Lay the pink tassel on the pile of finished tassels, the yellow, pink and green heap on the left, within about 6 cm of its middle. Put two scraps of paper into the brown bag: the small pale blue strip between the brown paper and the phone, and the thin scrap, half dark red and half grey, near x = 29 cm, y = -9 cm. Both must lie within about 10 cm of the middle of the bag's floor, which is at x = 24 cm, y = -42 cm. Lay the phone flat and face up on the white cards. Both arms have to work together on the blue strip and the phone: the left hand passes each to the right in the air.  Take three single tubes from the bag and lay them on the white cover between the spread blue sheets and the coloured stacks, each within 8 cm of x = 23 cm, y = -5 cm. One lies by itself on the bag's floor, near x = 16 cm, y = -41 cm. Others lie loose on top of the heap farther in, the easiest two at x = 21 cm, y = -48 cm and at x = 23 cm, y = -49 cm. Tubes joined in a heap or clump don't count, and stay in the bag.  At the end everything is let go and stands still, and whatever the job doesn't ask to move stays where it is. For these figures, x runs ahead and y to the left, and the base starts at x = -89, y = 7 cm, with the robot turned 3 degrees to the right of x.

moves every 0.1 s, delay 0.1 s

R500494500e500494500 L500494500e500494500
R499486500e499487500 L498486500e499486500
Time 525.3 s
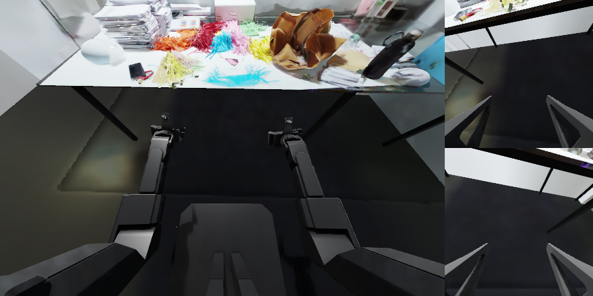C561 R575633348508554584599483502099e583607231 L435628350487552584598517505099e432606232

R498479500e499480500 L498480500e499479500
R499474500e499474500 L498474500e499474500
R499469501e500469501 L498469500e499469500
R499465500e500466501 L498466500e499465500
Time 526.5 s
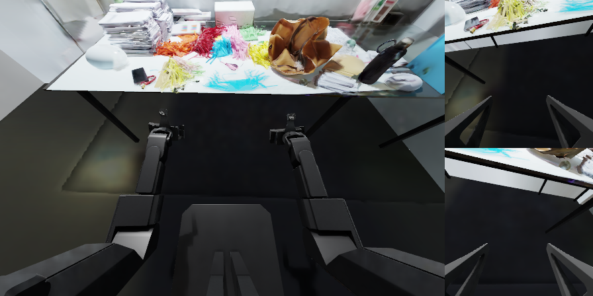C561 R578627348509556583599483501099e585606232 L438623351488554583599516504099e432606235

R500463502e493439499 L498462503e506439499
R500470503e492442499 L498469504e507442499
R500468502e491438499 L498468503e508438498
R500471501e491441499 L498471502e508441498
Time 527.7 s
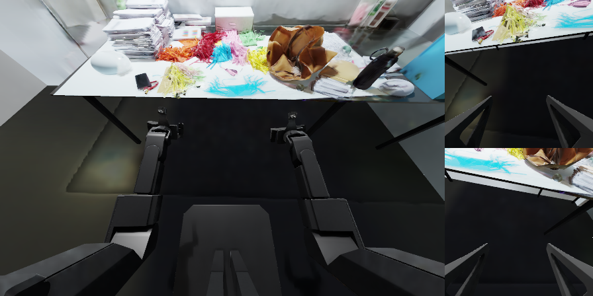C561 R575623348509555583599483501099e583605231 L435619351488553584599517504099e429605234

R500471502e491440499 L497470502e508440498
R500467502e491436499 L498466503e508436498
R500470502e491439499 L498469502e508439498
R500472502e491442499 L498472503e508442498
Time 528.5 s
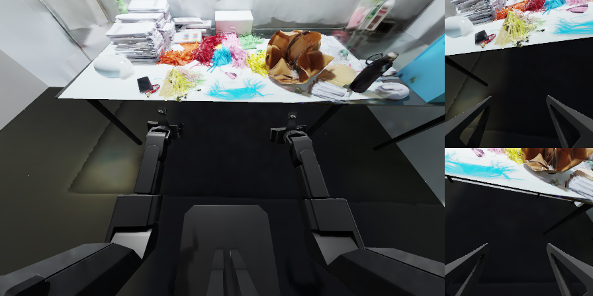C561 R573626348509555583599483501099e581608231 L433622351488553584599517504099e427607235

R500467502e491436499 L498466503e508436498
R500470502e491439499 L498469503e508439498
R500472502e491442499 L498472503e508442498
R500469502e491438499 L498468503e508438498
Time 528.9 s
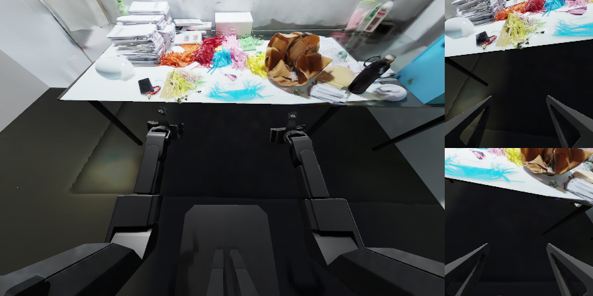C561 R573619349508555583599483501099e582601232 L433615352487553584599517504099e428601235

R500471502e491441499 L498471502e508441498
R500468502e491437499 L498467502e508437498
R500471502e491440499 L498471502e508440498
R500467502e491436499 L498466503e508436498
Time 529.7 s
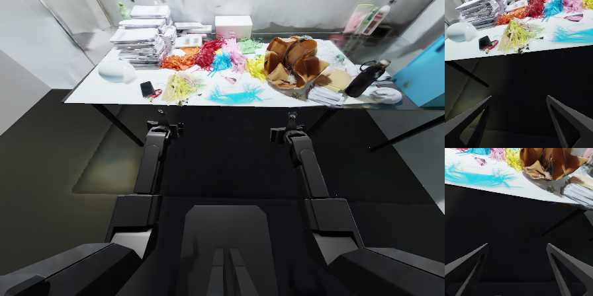C561 R580623347508555583599483502099e590605231 L440619349487553584599517505099e436605232

R500476502e491446499 L498475502e508445498
R500479501e491448499 L498478502e508448498
R501482501e491452499 L497482501e508451498
R500483500e491454499 L497484500e507454498
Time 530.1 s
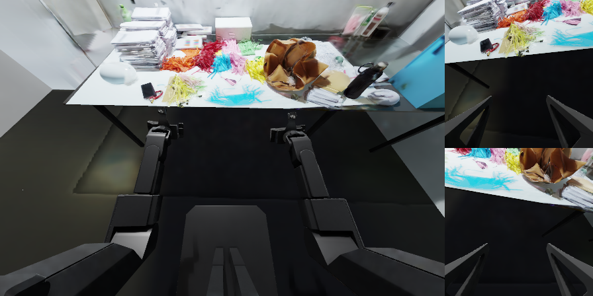C561 R577624347509554584599483501099e585605230 L438619351489552585599517503099e431605234

R500483500e492457499 L498485500e507457498
R500483500e492460499 L499485500e507460498
R499483500e492463499 L500484500e507463498
R497484500e493466499 L500483500e506466498
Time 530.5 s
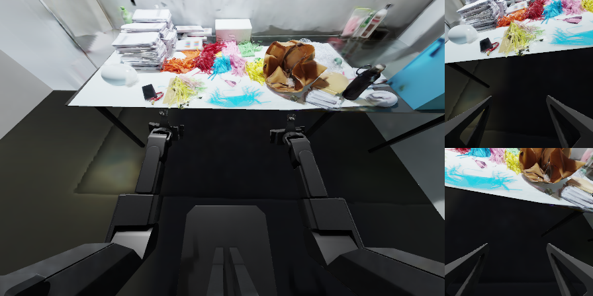C562 R577630350509554584598482501099e585608233 L437626353488553584598517504099e432608236

R497484500e494469499 L499483500e505468498
R499484499e496471499 L498484500e504471499
R500484499e497474499 L499483500e503474499
R501483500e498476500 L500483500e502476499
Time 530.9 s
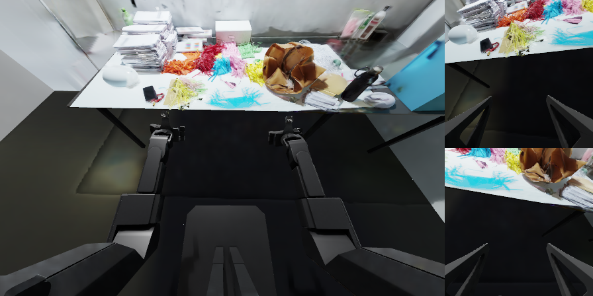C560 R573629351508554584599483502099e581605234 L433625353487553584598517504099e429605236

R500483500e498479500 L500483500e501479499
R499484500e499482500 L500484500e501482499
R499486500e499485500 L500486500e501485500
R499489500e499488500 L500489500e501488500
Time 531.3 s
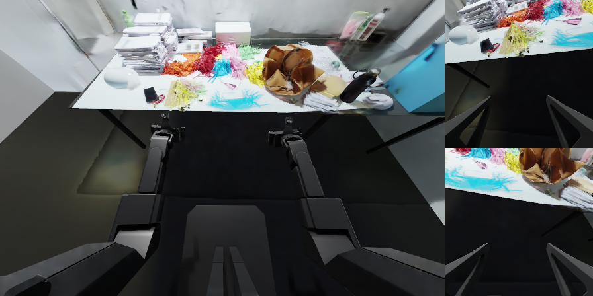C560 R576633351509555583599483501099e582608233 L436629355488553584599517503099e432608237

R500492501 L500492500
R499495501 L500495500
R499498500 L500497500
L500498501
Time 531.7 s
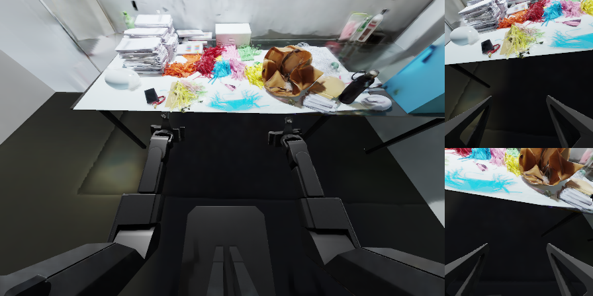C561 R574635351509555583599483501099e581609233 L434630354488553584599517504099e430609236

hold
R500498501
R499498501
hold
R496498490494499501500 L510499492494501499500
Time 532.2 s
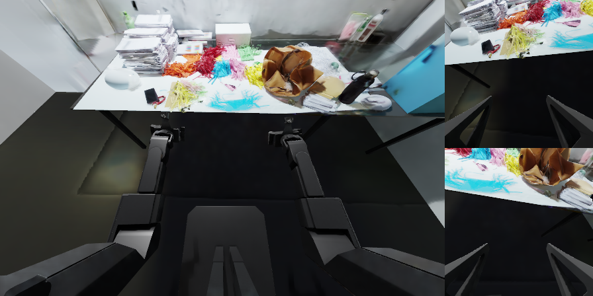C561 R574635351509555583599483501099e581609233 L434630354488553584599517504099e430609236

R493497480488498501500 L519498484488502498500
R489488471485496502500 L533490478486504497500
R488487465481495501500 L540488473483506496500
R489485464481495500500 L546488471482507495500
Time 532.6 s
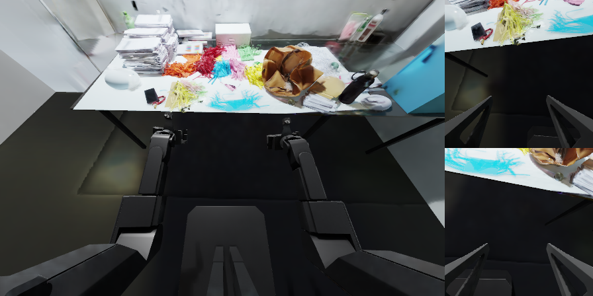C561 R570636341505573568599487507099e581610231 L440632346490570570599515499099e432610236

R490485464482495501500 L545488470482506495500
R490486464482495501500 L544488472482506495500
R491488464481495500500 L543488474483506495500
R492489470484495500500 L537488479486505496500
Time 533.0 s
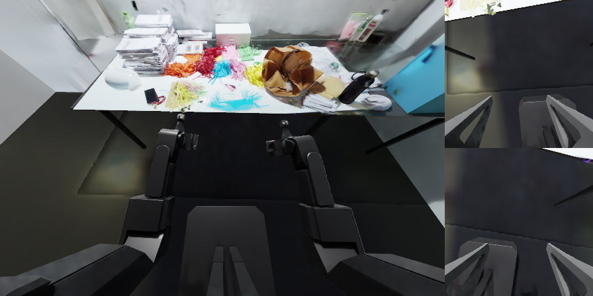C561 R564634325499591542599494516099e583609230 L455631332498590545599508489099e438611236

R494489475487495500500 L533498485489504496500
R499492487494497499500e548475510 L521494494495503497500
R516494497499494490500e530477505 L510492498498502498500
R498493502 L503489500
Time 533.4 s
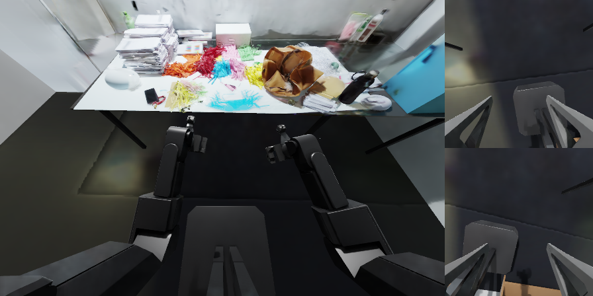C561 R563632316498596527598496521099e595604232 L465630326502594533599503485099e441610239

R491495492495498502500 L508490495496502499500
R494494486491498501500 L514492490492503498500e386440569
R502494493496497498500 L491496492495507510500e408448558
R514491502501496493500 L487498495498505509500e458471528
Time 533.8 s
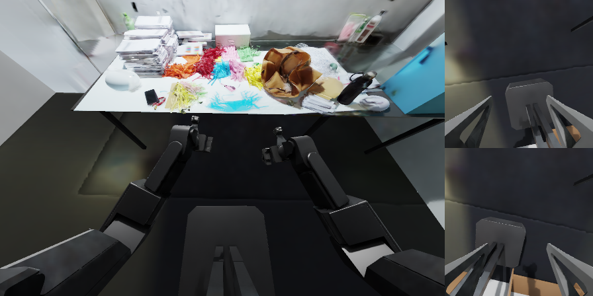C561 R563631309493598519598503521099e603598231 L473626322508596527599496486099e427600246

R501495501 L506500494499504501500
R495497500 L510501494
R496496501 L505500495
R497496501 L504501495
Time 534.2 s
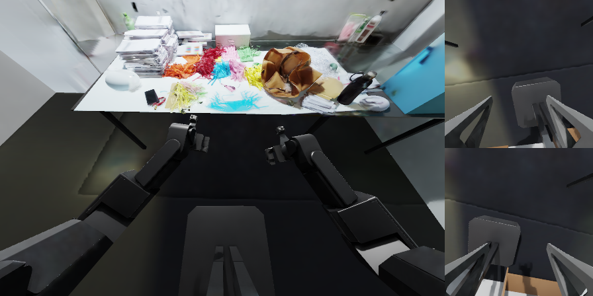C561 R565630310497598519598499522099e608594234 L471625322504596527599500484099e418594253

R498496501 L503500495
R499497501 L503500496
R500498501 L502500498
hold
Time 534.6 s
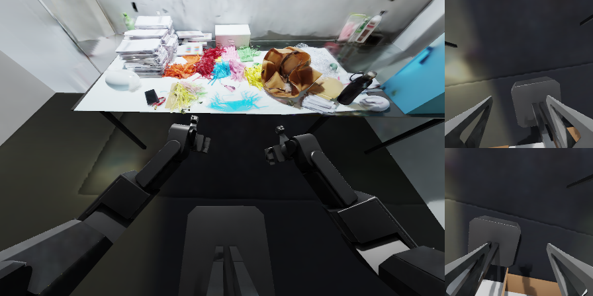C561 R565629310496598520598499522099e608594234 L472625321505596526598500483099e418594253

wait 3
B505500499
B510500499
B515499499
B519499499
B520499499
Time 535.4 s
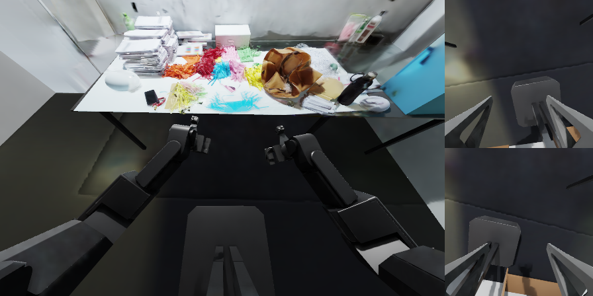C561 R565629310496598520598499522099e608594235 L472626321505597526598500482099e418594253

B521499500
B520499500
B520498500
B520498500
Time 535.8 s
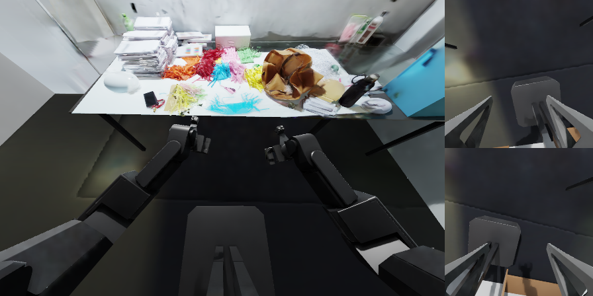C560 R562629314496598520598499522099e605594238 L469626325505597526598500482099e415594258

B520498499
B521498499
B521498499
B521498500
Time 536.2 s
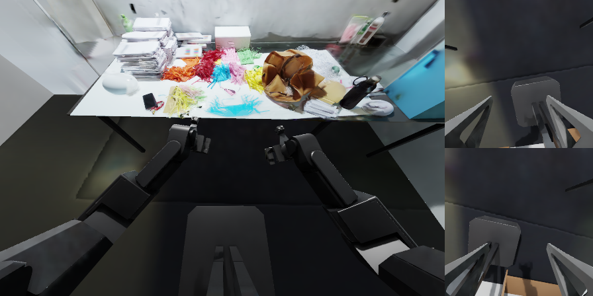C561 R563630312496598520597499523099e607595237 L470627322505597526599500483099e417595254

B520498500
B520498499
B520498499
B520498499
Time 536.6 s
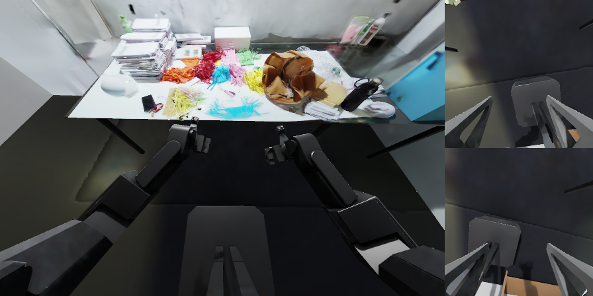C561 R559630309496598520597499523099e603595234 L467627319505597526599500483099e413595250

B520498499
B520498499
B520498499
B520498500
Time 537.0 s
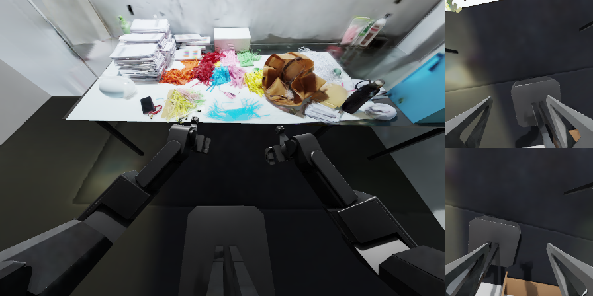C561 R566628311496598520597499524099e610594236 L473625320504597526599500484099e420594251

B521498500
B521499499
B521499499
B520499499
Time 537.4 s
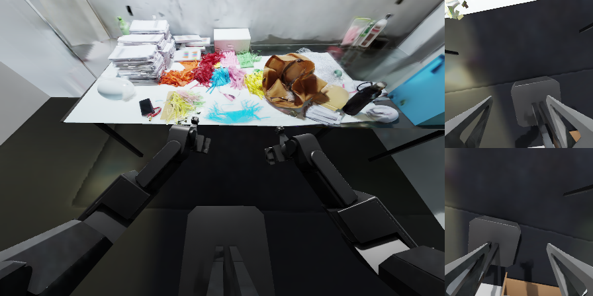C561 R560631310496598520598499522099e604596234 L468627321505597526598500482099e414596253

B520498499
B520498499
B520498499
B520498499
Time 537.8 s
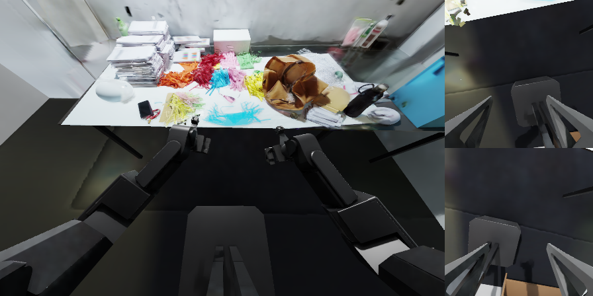C560 R563630312496598520598499522099e606595236 L470627323505597526598500482099e416595255

B520498500
B520498500
B521498499
B521498499
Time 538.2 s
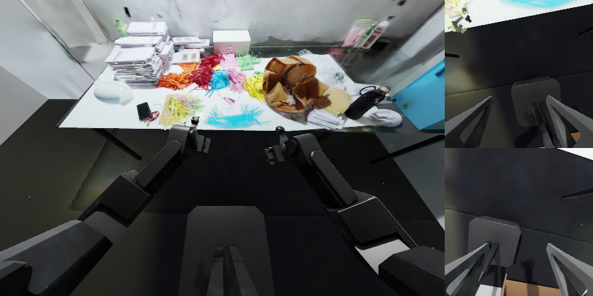C561 R564629312496598520597499522099e607594237 L471626323505597526598500482099e417594255

B521498499
B521498499
B520498499
B520498499
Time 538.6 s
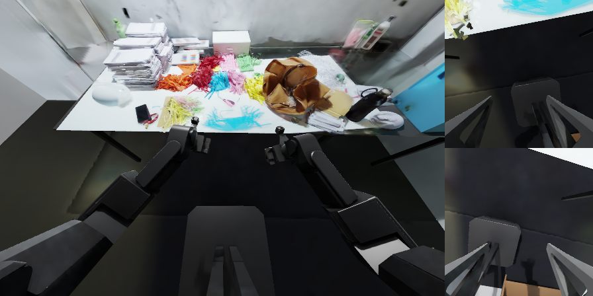C561 R563632312496598520597499523099e607597236 L471629321505597526599500483099e417597253

B520498499
B520498499
B520499500
B520499500
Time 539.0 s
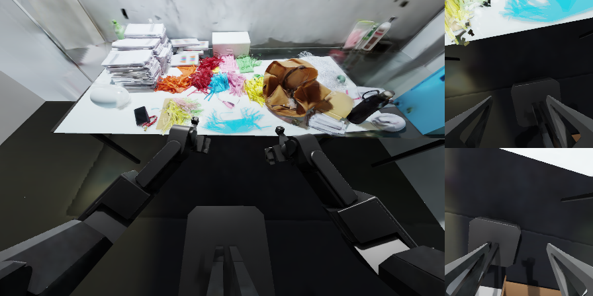C560 R565631315496598520597499523099e608596240 L472628326505597526598500483099e418596257

B520499499
B520498499
B520498499
B521498499
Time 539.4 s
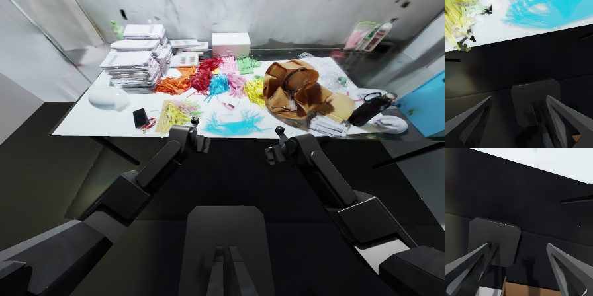C561 R563630311496598520597499523099e607595236 L471627320505597526599500483099e417595252

B521498500
B521498500
B521498499
B520498499
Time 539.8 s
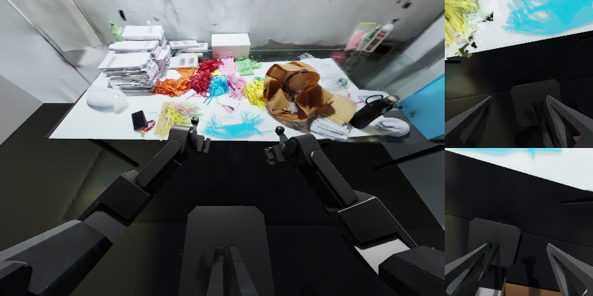C560 R561630311496598520597499524099e605595236 L468627319504597526599500484099e415595250

B520498499
B520498499
B520498499
B520498500
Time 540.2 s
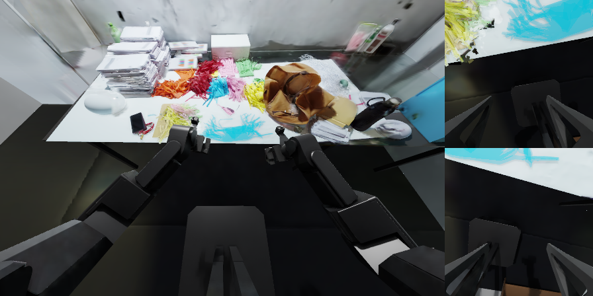C561 R560633312496598520597499523099e604598237 L467630322505597526599500483099e414598254

B520498500
B520498499
B520498499
B520498499
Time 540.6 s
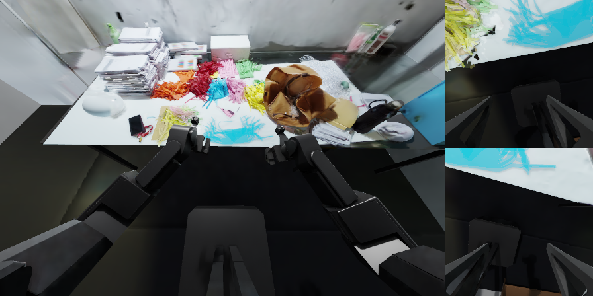C561 R564632311496598520597499524099e609597237 L471628320504597526599500484099e418597251

B521499499
B521499500
B521499500
B521498499
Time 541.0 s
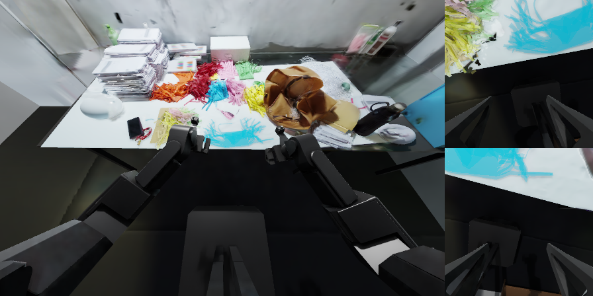C561 R560630312496598520597499522099e604595236 L468627323505597526598500482099e414595255

B520498499
B520498499
B520498499
B520498499
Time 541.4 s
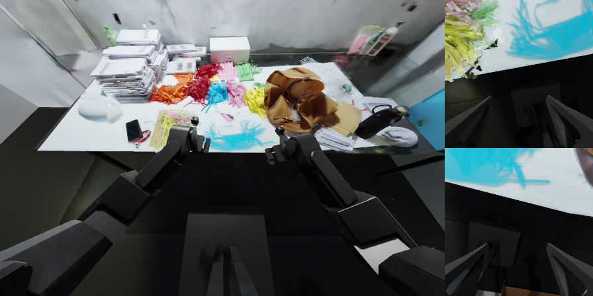C561 R561631315496598520597499522099e605596240 L468627326505597526598500482099e415596258

B520498500
B520498500
B520498499
B520498499
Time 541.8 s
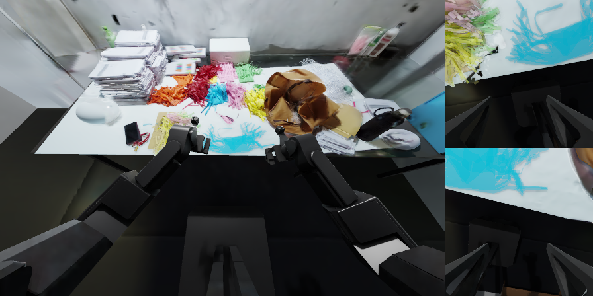C561 R562629315496598520597499523099e606594240 L469626325505597526599500483099e416594256

B521498499
B521498499
B521498499
B520498499
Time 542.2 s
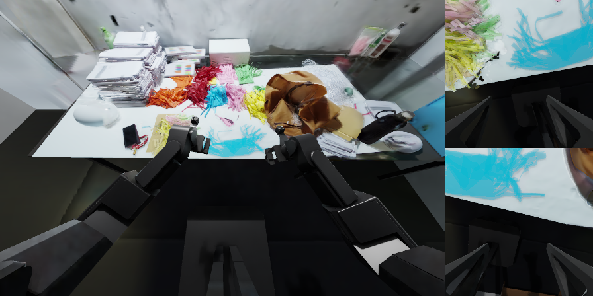C560 R561630312497598520598499521099e604595236 L469627324505597526598500481099e414595256

B520498500
B520499500
B520499499
B520499499
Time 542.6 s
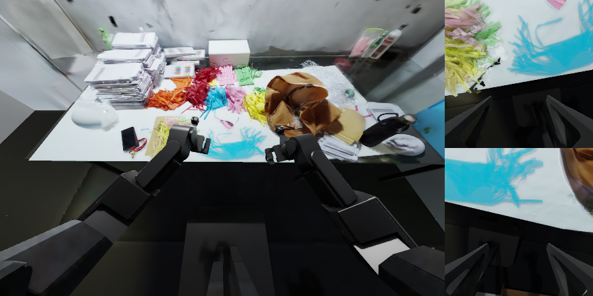C560 R564630310496598520598499522099e607595234 L471627321505597526598500482099e417595253

B521498499
B521498499
B521498499
B520498500
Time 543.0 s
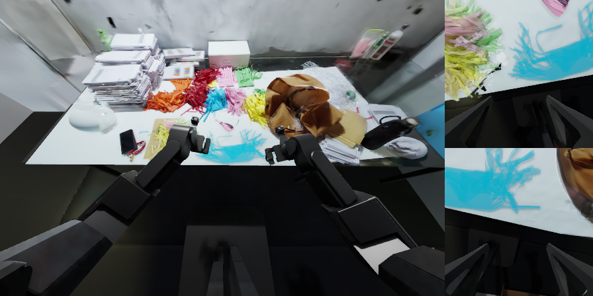C561 R557628315496598520597499523099e601593239 L464625324505597526599500483099e411593256

B520498500
B520498499
B520498499
B520498499
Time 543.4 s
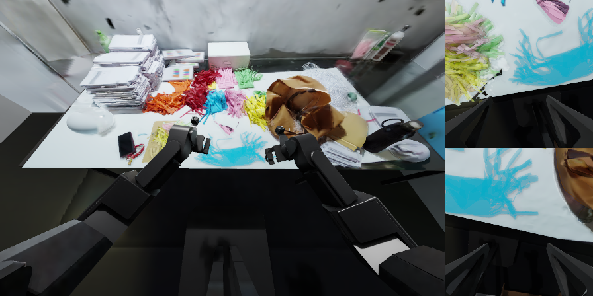C560 R559631315496598520597499523099e603596239 L467628325505597526599500483099e413596256

B520498499
B520498499
B520498500
B521498500
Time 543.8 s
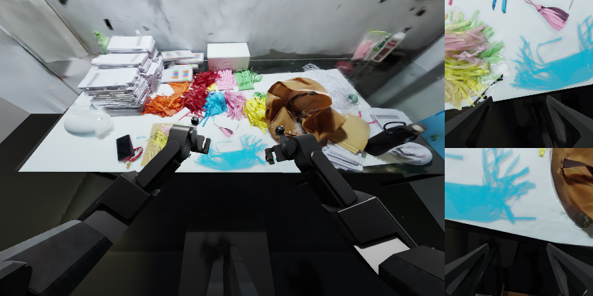C560 R563628315496598520597499523099e606594240 L470625326505597526598500483099e416594257

B521498499
B521498499
B521499499
B520499499
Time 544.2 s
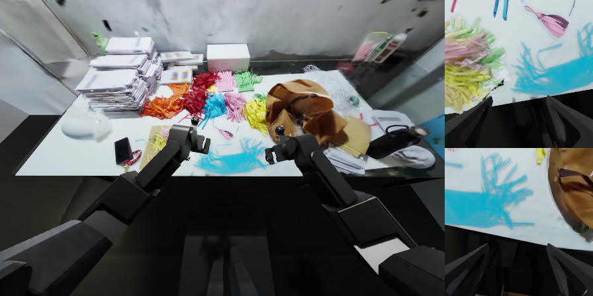C560 R562631314496598520597499523099e606596238 L470628324505597526599500483099e416596255

B520499499
B520498499
B520498500
B520498500
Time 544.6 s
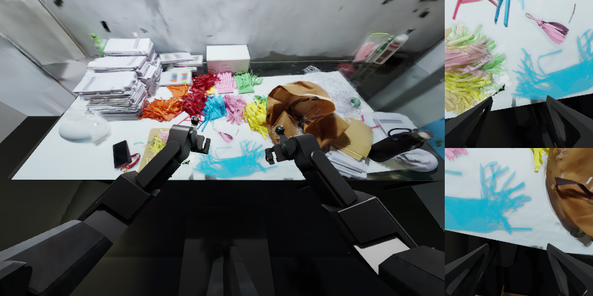C560 R561629316496598520597499523099e604594241 L468626327505597526599500483099e414594258

B520498499
B520498499
B521498499
B521498499
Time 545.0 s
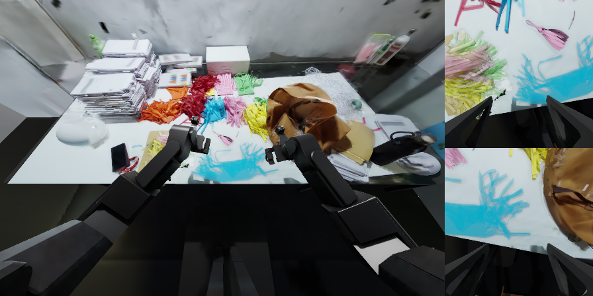C561 R561630312496598520597499523099e606595237 L469627322505597526599500483099e416595253

B521498499
B521498499
B520498499
B520498500
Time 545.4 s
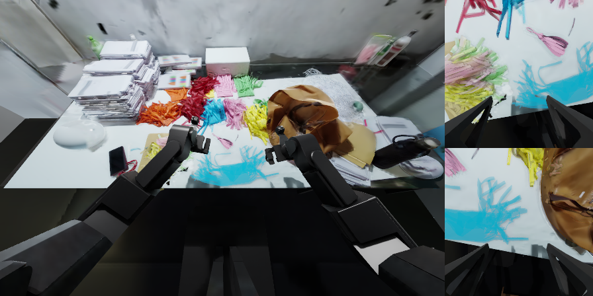C560 R562631313496598520597499523099e606596238 L470627323505597526599500483099e416596255

B520498500
B520498499
B520499499
B520499499
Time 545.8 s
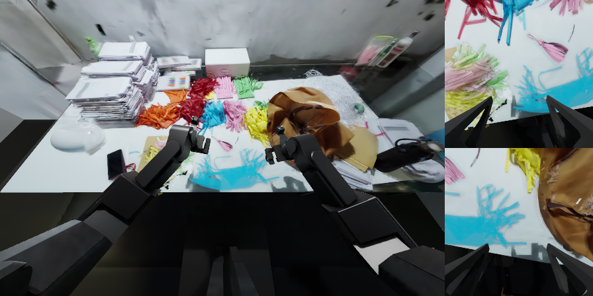C560 R563631312496598520597499522099e607596236 L471627322505597526598500482099e417596254

B520499499
B521498500
B521498500
B521498499
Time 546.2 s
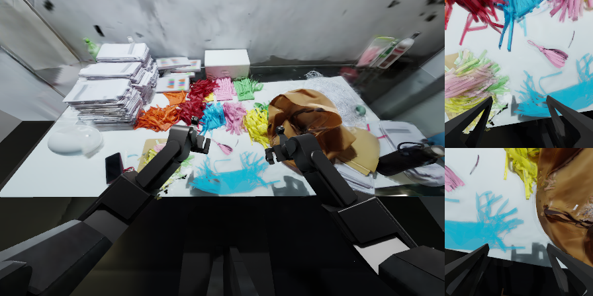C561 R560633314496598520597499523099e604598238 L467630323505597526599500483099e414598255

B520498499
B520498499
B520498499
B520498499
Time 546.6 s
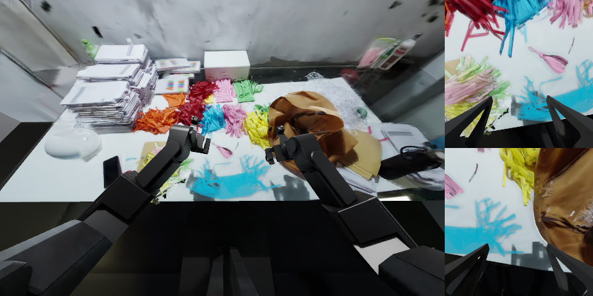C560 R561629314496598520597499523099e605594238 L468626324505597526599500483099e414594255

B520498500
B520498500
B521498499
B521498499
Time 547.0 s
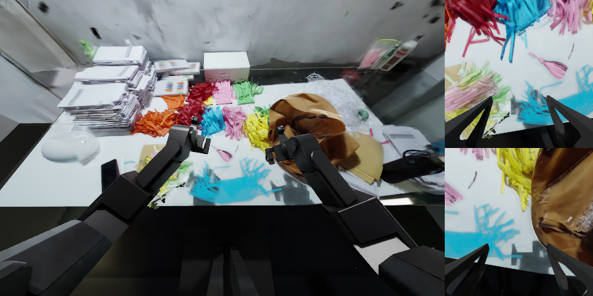C561 R564628313496598520597499523099e608593238 L471625323505597526599500483099e418593255

B521498499
B516499499
B510499500
B505499500
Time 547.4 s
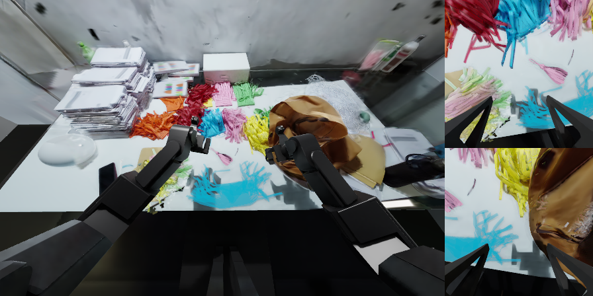C561 R561632310496598520597499522099e605597234 L469629320505597526598500482099e415597252

hold
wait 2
R506501502504505498489 L510506501501494500500
R512503504508510496489 L521512503502488500500
R515507501511514495478 L542523500502484499491
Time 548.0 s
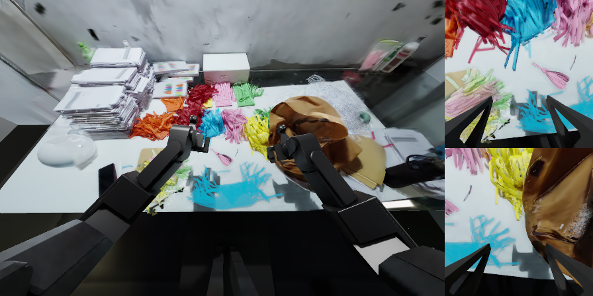C561 R564631312501597525598495517091e605597233 L469629322502596529599501490099e418598252

R515511498512517494485e494505483 L550531498502481499491e558519505
R515511498512518495476e491506485 L550536496500480499489e562516503
R517510501512516493485 L543534499500481502494
R519516499511518493476 L540530498499482500493
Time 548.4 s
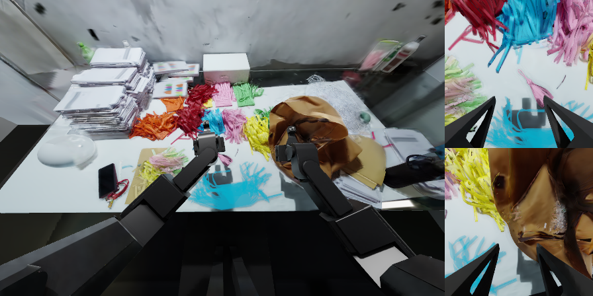C561 R573632315519588543598484490059e602599228 L486637324494593536598499519086e439605254

R519521498511519494486 L534528496499484501500
R522524497510518494481 L523523497499487501495
R525526496509518494489 L518519496499490501500
R526530495507516495490 L508512496498494501500e511497505
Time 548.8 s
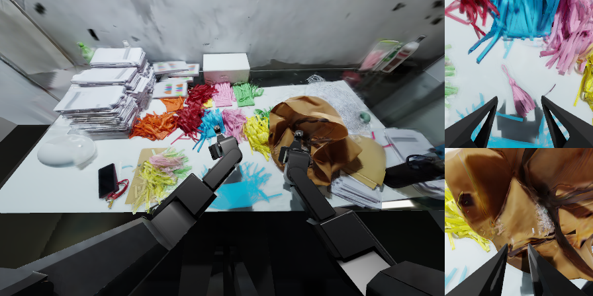C561 R582637317540574554590480462030e594604224 L499645325486592537592498539079e458607254

R524532494505514496500 L504508494497499500500e499496508
R519529493502510497500 L498503501
R513525492500506499500 L495499505
R506516493499503500500 L497499503
